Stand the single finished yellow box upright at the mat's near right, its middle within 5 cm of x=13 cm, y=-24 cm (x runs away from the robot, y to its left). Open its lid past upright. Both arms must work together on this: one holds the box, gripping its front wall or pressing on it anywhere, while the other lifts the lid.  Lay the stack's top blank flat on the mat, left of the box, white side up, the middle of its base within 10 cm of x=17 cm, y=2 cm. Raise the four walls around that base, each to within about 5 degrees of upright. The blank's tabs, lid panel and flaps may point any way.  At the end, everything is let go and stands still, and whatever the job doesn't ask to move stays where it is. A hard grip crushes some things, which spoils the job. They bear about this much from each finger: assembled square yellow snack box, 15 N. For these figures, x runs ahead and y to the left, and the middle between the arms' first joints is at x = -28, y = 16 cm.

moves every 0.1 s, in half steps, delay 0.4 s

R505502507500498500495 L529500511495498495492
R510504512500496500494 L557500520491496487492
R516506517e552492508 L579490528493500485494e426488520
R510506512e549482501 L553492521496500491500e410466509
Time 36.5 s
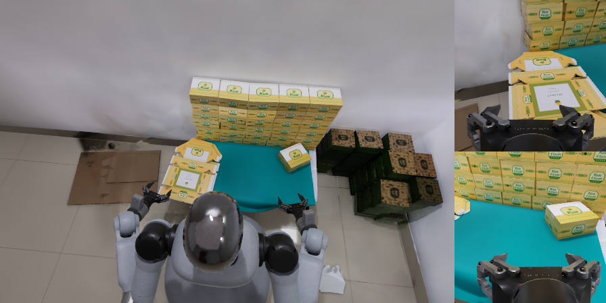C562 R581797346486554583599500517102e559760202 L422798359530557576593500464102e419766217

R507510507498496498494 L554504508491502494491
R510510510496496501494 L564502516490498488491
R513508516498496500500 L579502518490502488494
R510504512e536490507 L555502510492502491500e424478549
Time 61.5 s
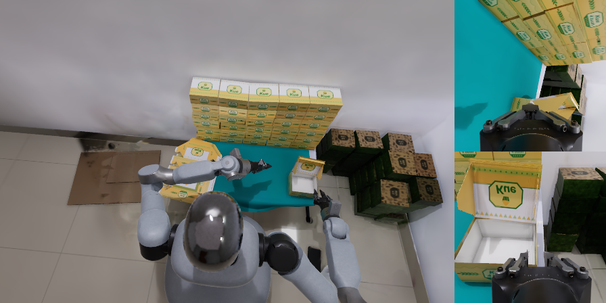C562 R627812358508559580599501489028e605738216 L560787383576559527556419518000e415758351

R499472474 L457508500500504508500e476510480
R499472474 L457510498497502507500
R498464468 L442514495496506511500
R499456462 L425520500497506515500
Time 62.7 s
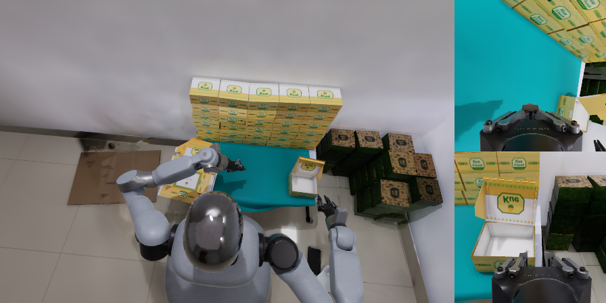C562 R625800346508559580599501489029e596730205 L526796382563576515575435515000e396756341

L453512501498502509500
L455512500498504509500
L440516497498506511500e479496484
L425520502497506515500e474492479
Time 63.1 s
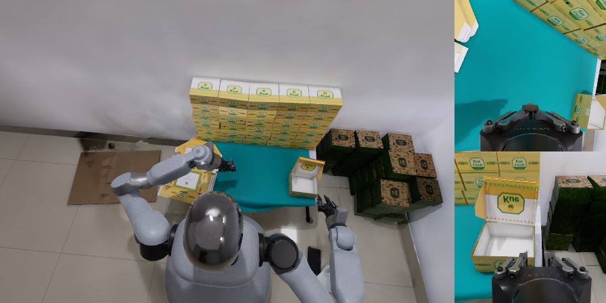C562 R625800346508559580599501489029e596730205 L515799382557581512580442514000e391755338

Re507488503 L455512498498504509500
Re507488503 L456514502498502509500
L441520499496506513500
L427526502497506515500
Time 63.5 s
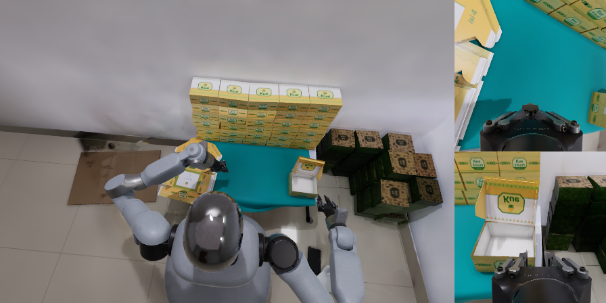C562 R625800346508559580599501489029e597729205 L504802381551586508585449511000e387753335

L456516502498502509500
L470526502
L473534499498502502500e482484489
L467540498e482482489
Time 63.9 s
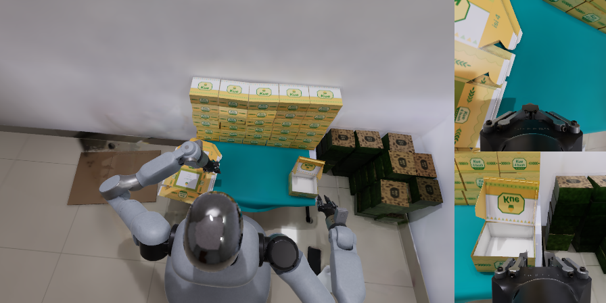C562 R625800346508559580599501489029e597728205 L493805381544590505589456509000e383751333

L480522500
L488520500
L492524500
L489528498
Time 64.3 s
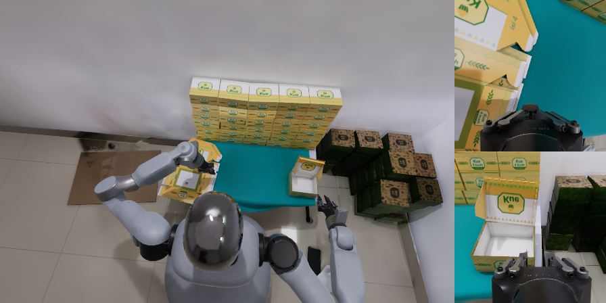C562 R625800346508559580599501489029e597728205 L487810381541591503591458508000e380749331

L491522498
L491518498
L494516499
L494514499
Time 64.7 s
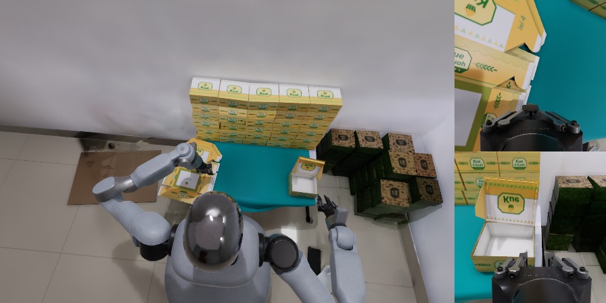C562 R625800346508559580599501489029e597728205 L484814382541591504591459508000e378748329

L493514497e496490501
L493516497e494490501
L494512501
L498506500
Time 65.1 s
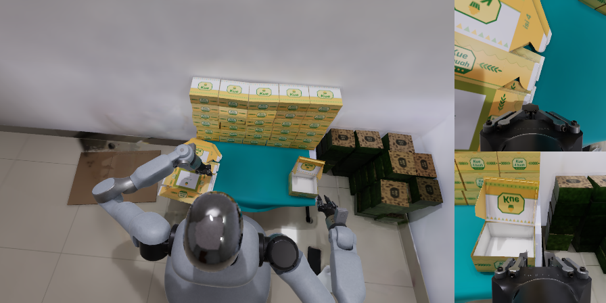C562 R625800346508559580599501489029e597728205 L483816382541591503591459508000e378748329

hold
hold
hold
L500504500
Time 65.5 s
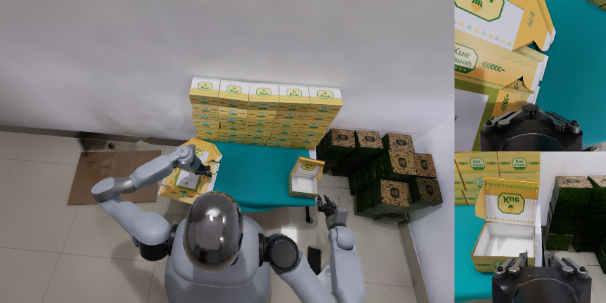C562 R625800346508559580599501489029e597728205 L482818381541591503591459508000e377747328

L498506500
L500508500
L500508498
L502508498
L500508498
L500508498
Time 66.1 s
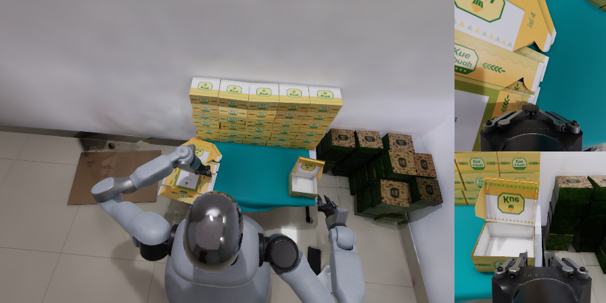C562 R625800346508559580599501489029e597728205 L482819382541591503591459508000e377747328

L500508498
L502508498e499490506
L500500500
L500500500
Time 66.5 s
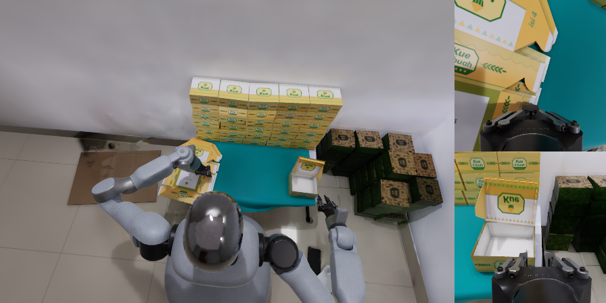C562 R625800346508559580599501489029e597728205 L482820382541591503591459509000e377748328

hold
hold
hold
hold
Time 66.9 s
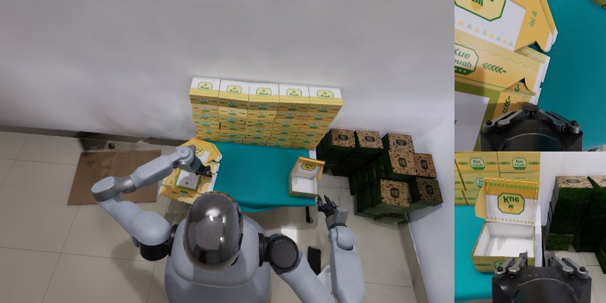C562 R625800346508559580599501489029e597728205 L483820382541591503591459508000e377746329

L501498494
L502496489
L516496487
L530498488
L524504489
L509510494
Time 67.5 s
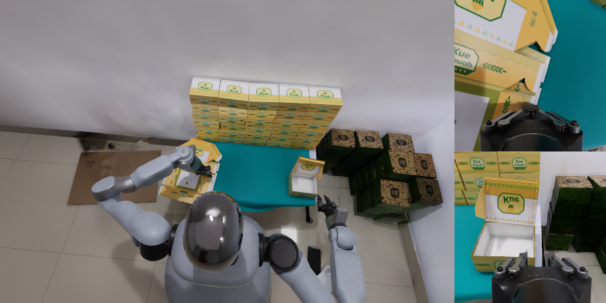C562 R625800346508559580599501489029e597728205 L483820382541591503591459509000e377746329

L496508499
L490504502
L485500505
L485498505
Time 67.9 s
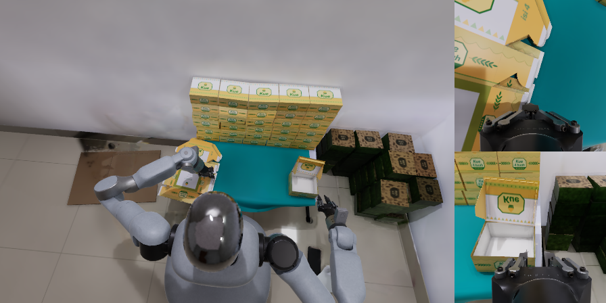C562 R625800346508559580599501489029e597728205 L486821380541591503591459508000e379748331

L485498505
L485498505
L485498505
L485496505
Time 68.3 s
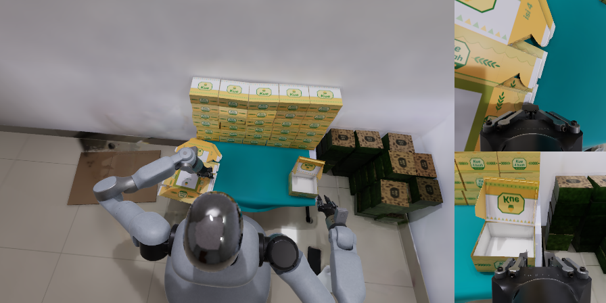C562 R625800346508559580599501489029e597728205 L485821380541591503591459508000e378747330

L485496505
L485498507e489482496
L471478510e480470492
L455460511
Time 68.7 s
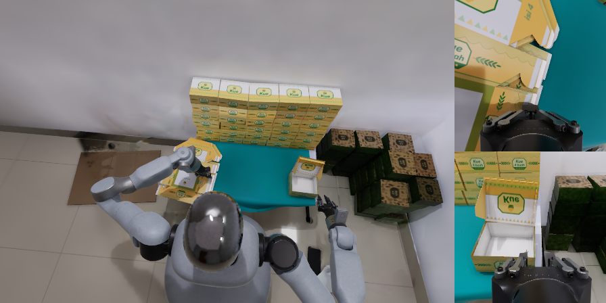C562 R625800346508559580599501489029e597728205 L482821380541591503591459508000e376746329

L444456515507498493514
L440460516510498488507
L448476506506498491500
L450480505510496486500
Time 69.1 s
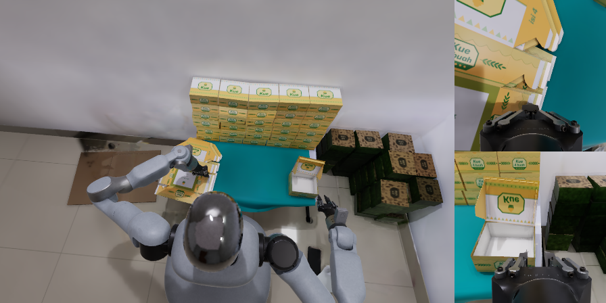C562 R625800346508559580599501489029e597728205 L477819381541591502591459509000e373742327

L442480503513496481505
L423484504513496481506
L457490500506498489505
L453492501506496491509
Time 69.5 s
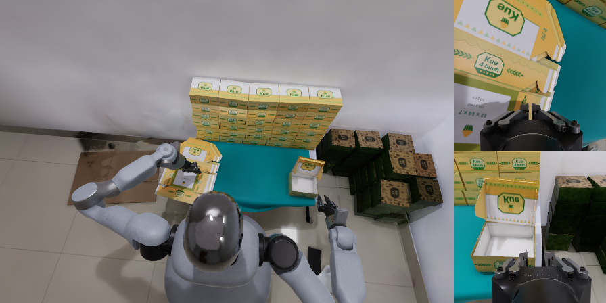C562 R625800346508559580599501489029e597728205 L466812384548587508587452508005e365735317

L446482506511496482508
L420486507511494482505
L450494503506496491500
L451494501506496491507
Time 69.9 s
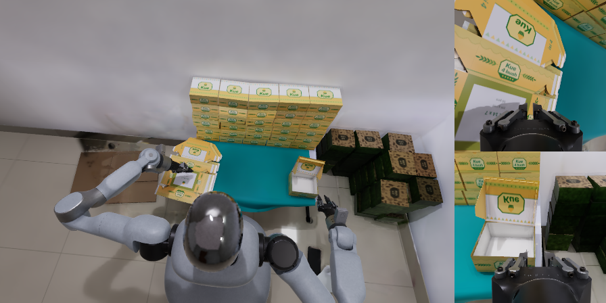C562 R625800346508559580599501489029e597728205 L455809385557580516581441505011e359727304

L446482504511496482507
L418490507511492482506
L450498503506496491500
L450500503506496491508
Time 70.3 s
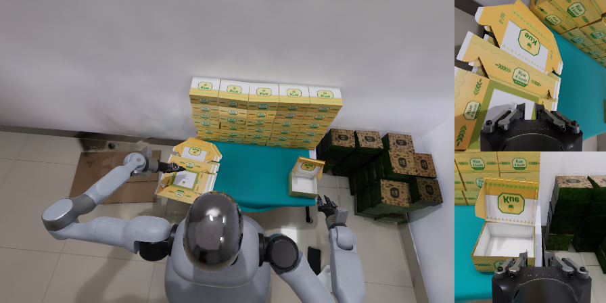C562 R625800346508559580599501489029e597728205 L444806386565572523574432503018e356719296

L442486507513496481507
L418496507511494482505
L422512507505498485500
L425526510503502485500
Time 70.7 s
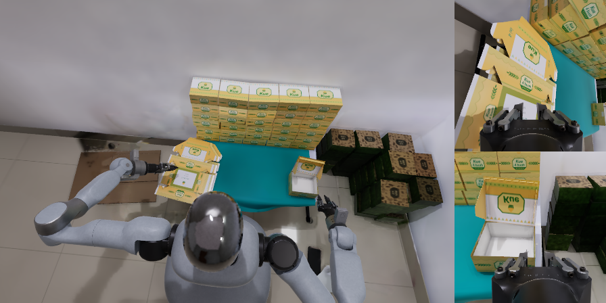C562 R625800346508559580599501489029e597728205 L433803387572562530565424499025e355714291

L435528510502504487500
L443540511500506490500
L456542513498506490500
L461544511497504493500
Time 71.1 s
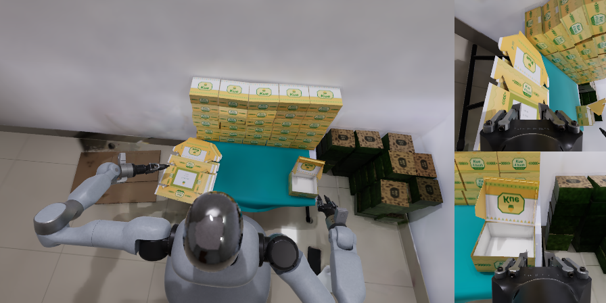C562 R625800346508559580599501489029e597728205 L420802388580549534554416493030e355714291

L467532510499504494500
L479518508
L493516505
L504516499
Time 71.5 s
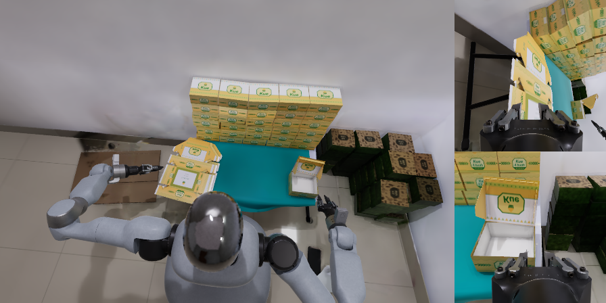C562 R625800346508559580599501489029e597728205 L411809390586543529547412491030e356724297

L507520497
L506518497
L504514497e503496514
L504512497e503494516
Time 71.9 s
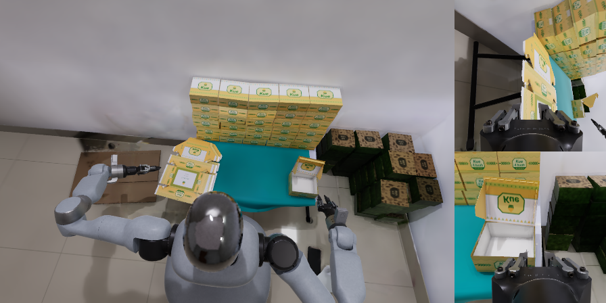C562 R625800346508559580599501489029e597728205 L408814391587541528545411490030e358729301

L504512497
L504510499
L504508499
L502506500
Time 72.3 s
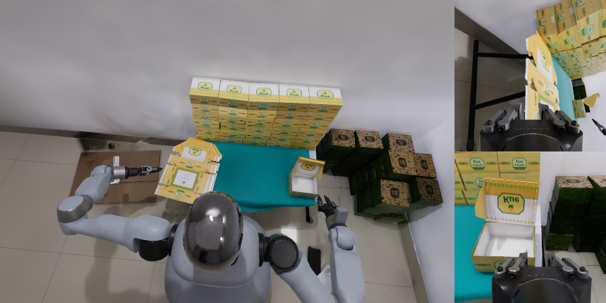C562 R625800346508559580599501489029e597728205 L409817391587541528545411490030e359730302

hold
hold
hold
hold
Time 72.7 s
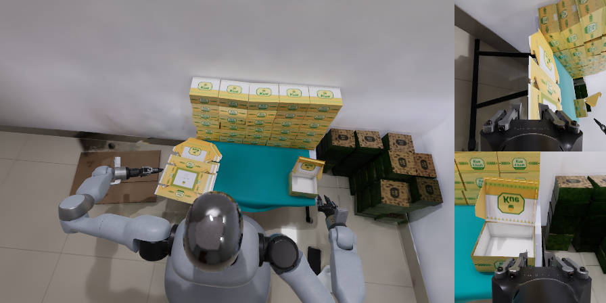C562 R625800346508559580599501489029e597728205 L410819390587541528545411490030e359730304

L514500497496506499500
L528500495493512497500
L536494499493514495500
L533496500493514495500
L519476503498508498500
L505458503
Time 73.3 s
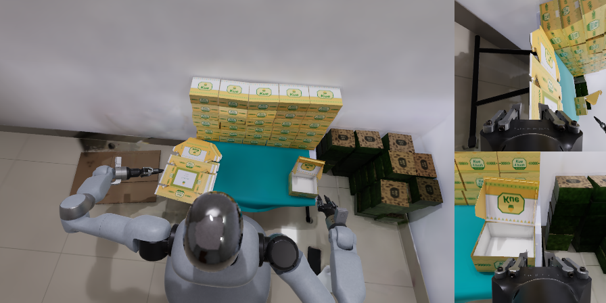C562 R625800346508559580599501489029e597728205 L411819390588542525545411491030e360731305

L498448500
L504450497
L500470498
L492490500
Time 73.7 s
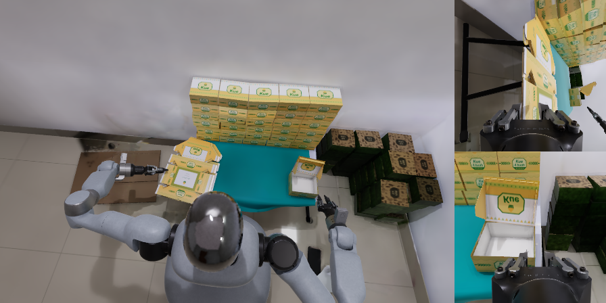C562 R625800346508559580599501489029e597728205 L416817390590540517542410491030e361732308

L488500500
L485498505
L485498505e505492515
L485498505e505492517
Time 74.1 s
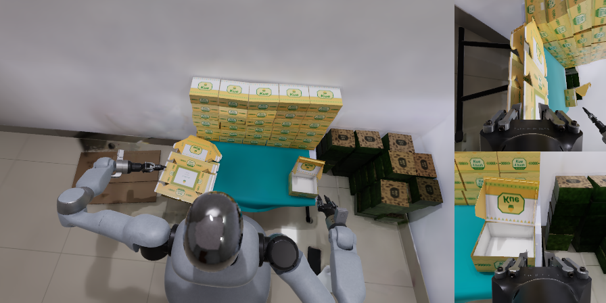C562 R625800346508559580599501489029e597728205 L416809390590541517542410491030e359724308

L500510498
L516520497
L517516495
L521510492
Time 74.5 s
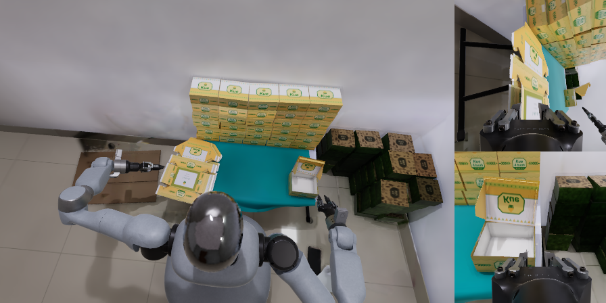C562 R625800346508559580599501489029e597728205 L413809391590540517542410491030e360724310

L521510494
L523508492
L519506492e502492510
L515504495e502490512
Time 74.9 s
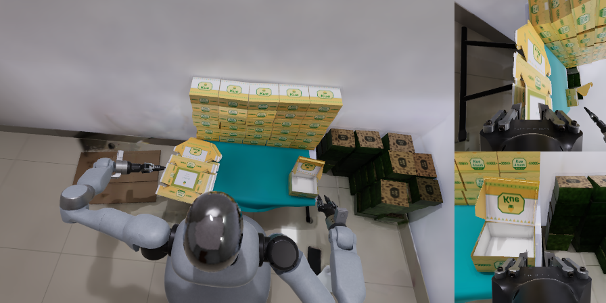C562 R625800346508559580599501489029e597728205 L414812390590541517543410491030e360724311

L507508497498502500489
L502508500500502498489
L498504500500500498492
L496508499498500500487
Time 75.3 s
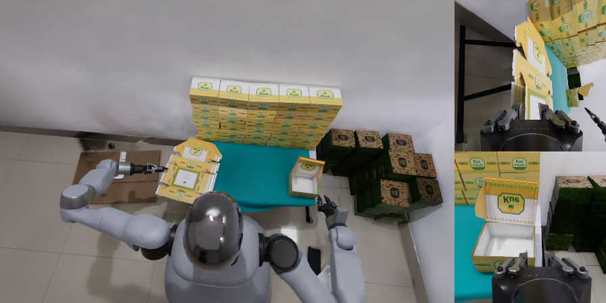C562 R625800346508559580599501489029e597728205 L418814389590540517542410491030e360724312

L498508500500500500489
L500506500500500500483
L500504500500500500489e505492513
Le504492511
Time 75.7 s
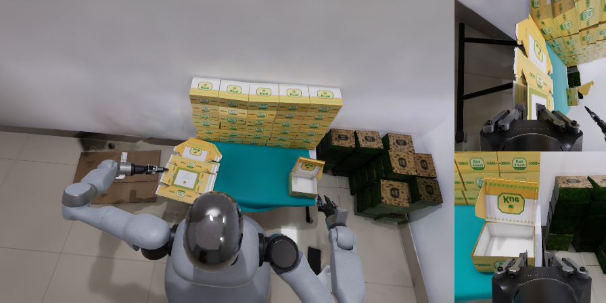C562 R625800346508559580599501489029e597728205 L418815389590540516542410491019e361724314

hold
hold
hold
hold
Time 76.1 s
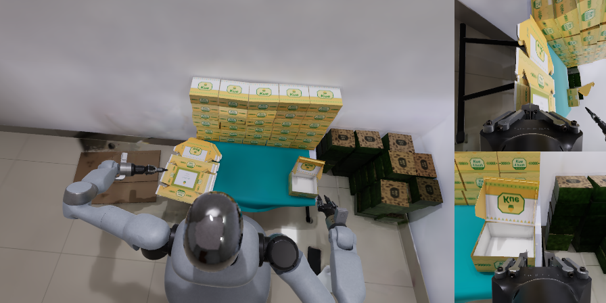C562 R625800346508559580599501489029e597728205 L418816390590540517542410491001e362724315

hold
L497482486
L497464474500500498499
L498454470499498494499
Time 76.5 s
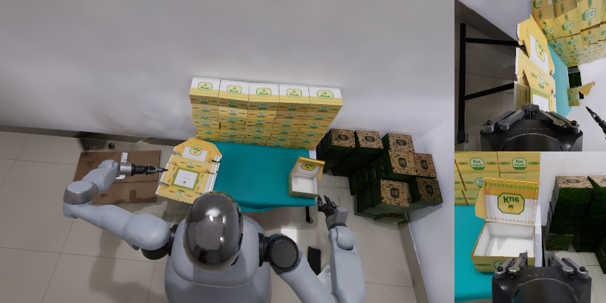C562 R625800346508559580599501489029e597728205 L418816390590540516542410491001e362723315

L503452471
L502448469501498494499
L504444469500494492499
L508440458500484488499
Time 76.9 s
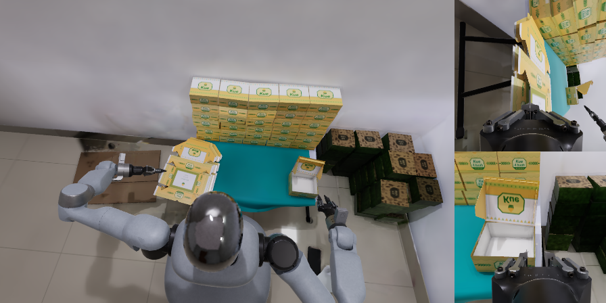C562 R625800346508559580599501489029e597728205 L417812386590540517541409492001e360721311

L511432451499474486499
L512432443499472484499
L515430442501472484499
L515460462500486490499
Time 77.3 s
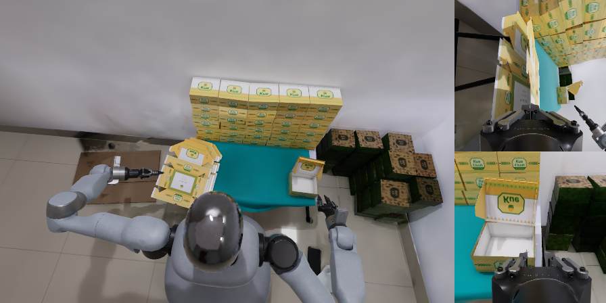C562 R625800346508559580599501489029e597728205 L416803379591536521538408494001e356715299

L513484483
L508494500
L504496501
L504496501
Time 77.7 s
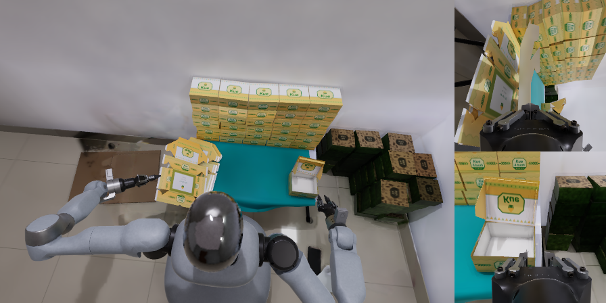C562 R625800346508559580599501489029e597728205 L416791369588528538530404501001e354708279

L504496501
L502496502
L502496502
hold
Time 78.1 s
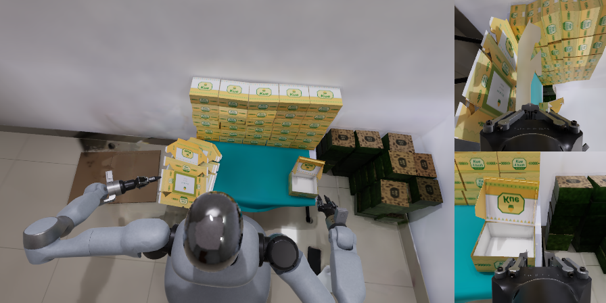C562 R625800346508559580599501489029e597728205 L417790368588527538529404502001e354707277

hold
hold
hold
L504460501499490496499
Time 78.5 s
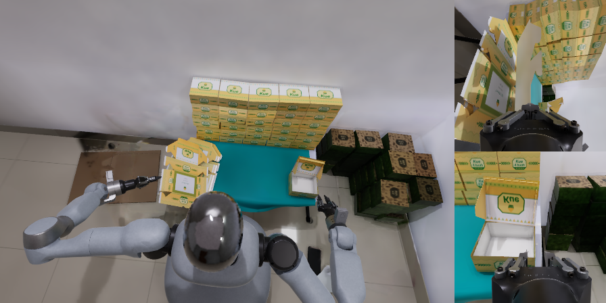C562 R625800346508559580599501489029e597728205 L418790368589527538528404501001e354707276

L510420500500482490499
L521408494502474487499
L529418492502468489499e522444423
L535422489504466489499e527434430
L538428487502468489499
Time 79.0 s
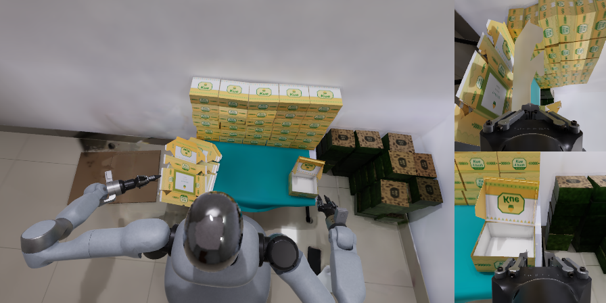C562 R625800346508559580599501489029e597728205 L418785369587525543526404503001e355705272

L548420497499468494499
L557408510499466496499
L567414510509480502499e530462456
L568434505512490508499e517476481
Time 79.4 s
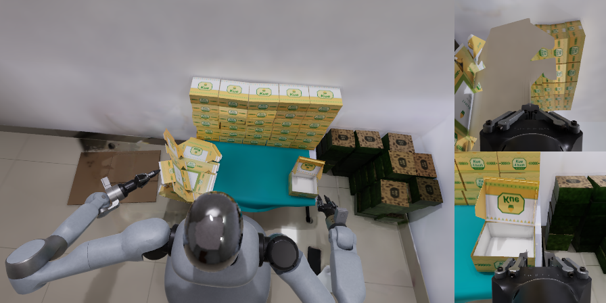C562 R625800346508559580599501489029e597728205 L421768369575517564518402506001e360696256

L554460504517502517499
L547474499525512522499
L537482501525514526499
L539484501525514526499
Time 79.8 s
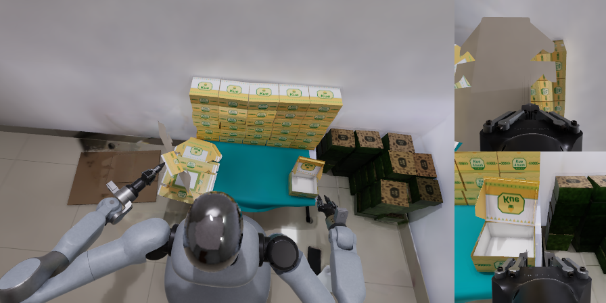C562 R625800346508559580599501489029e597728205 L431752371560515578517402507001e366689244

L539486501527514525499
L541488500525514524499
L541486500525514524499
L541488500525514526499
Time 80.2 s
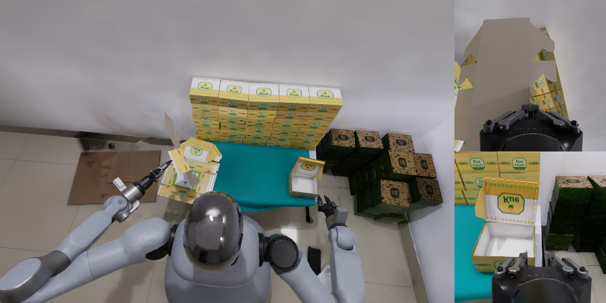C562 R625800346508559580599501489029e597728205 L440747371563513576533406489001e366689245

L541490500525516526499e488504531
L543490502525516524499e486504533
L545492502525520522499
L549492499523522522499
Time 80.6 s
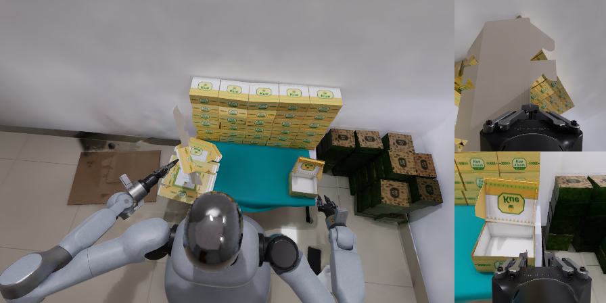C562 R625800346508559580599501489029e597728205 L448745371568512572548418468001e363692248

L545494504523522522499
L547494503523522522499
L545496504523522522499
L547496503525522522499
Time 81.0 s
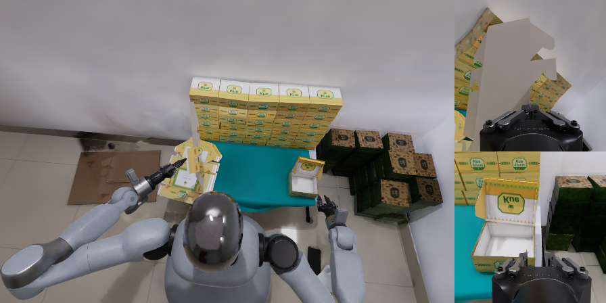C562 R625800346508559580599501489029e597728205 L457744371576512564555435448001e360694255

L547496503525522522499
L547496503523522522499
L546494506523522522499
L546494506523522522499
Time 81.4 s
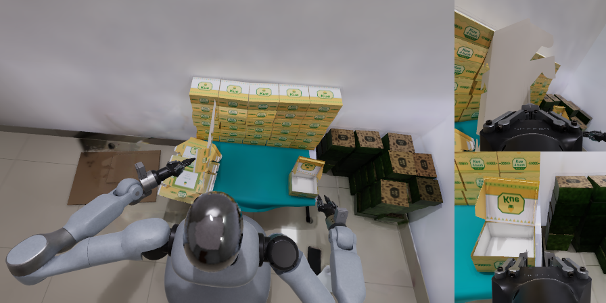C562 R625800346508559580599501489029e597728205 L467743370583515553554454429001e357699263

L545494504523522522499
L547494503524522520499
L549494501524524520499
L553496498522526518499
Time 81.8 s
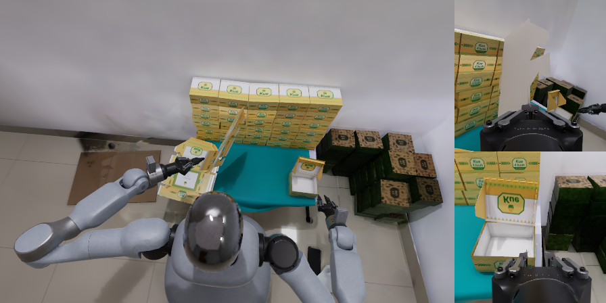C562 R625800346508559580599501489029e597728205 L477743370588521542546475415001e355705274

L558494497523526516499
L562496494523528514499
L563496490521530512499
L561498490521530512499
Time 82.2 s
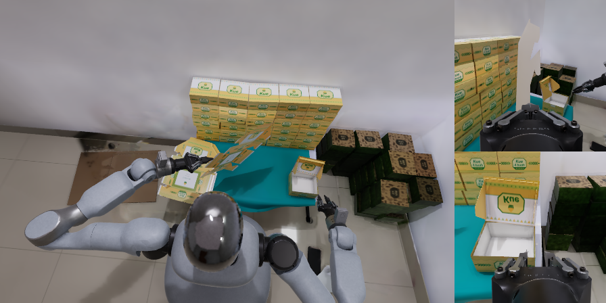C562 R625800346508559580599501489029e597728205 L487743370591529530532497405001e355711288

L561498490523530512499e533548589
L563498490523528512499e542548592
L566496492520528510499
L565498490521530512499
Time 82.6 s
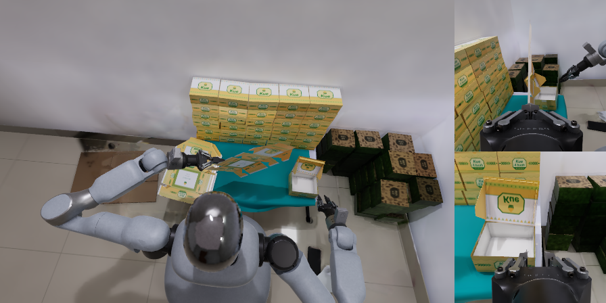C562 R625800346508559580599501489029e597728205 L500743368592535516511515402001e358717305

L562498492521528512499
L561500490521528512499
L563504490521530514499
L563508490521530514499e577502581
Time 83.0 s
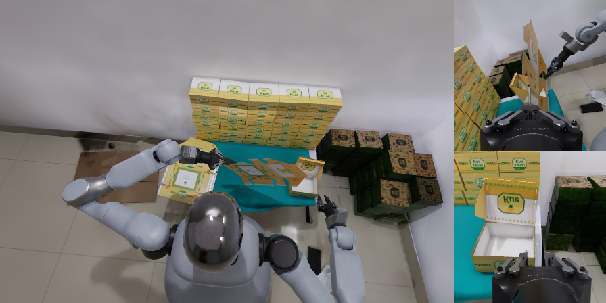C562 R625800346508559580599501489029e597728205 L513743365591542502488531406001e366724324

L563510490520530506499e574510569
L565510488516532501499
L563518488516534501499
L563522488516532501499
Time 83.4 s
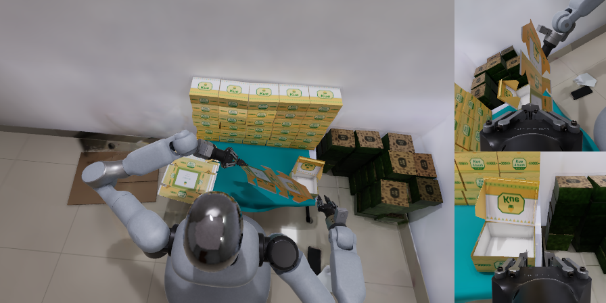C562 R625800346508559580599501489029e597728205 L525744362585552490464542417001e380725341

L563526488516532501499
L562526486516534501499e587512542
L563524488516534501499e591512540
L565522488515532501499
